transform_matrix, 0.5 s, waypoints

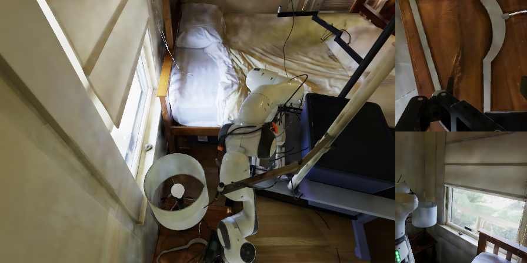R 88 616 -214, 31 -6 -95, -5 -100 5, 81. Camera 130 804 991, 17 -60 -78, -96 -27 0
matrix: 0.949 -0.052 0.311 0.088 -0.034 -0.997 -0.063 0.616 0.313 0.049 -0.948 -0.214; gripper: 0.081

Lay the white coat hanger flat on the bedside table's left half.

matrix: 0.951 -0.059 0.304 0.089 -0.039 -0.997 -0.073 0.601 0.307 0.057 -0.950 -0.199; gripper: 0.088
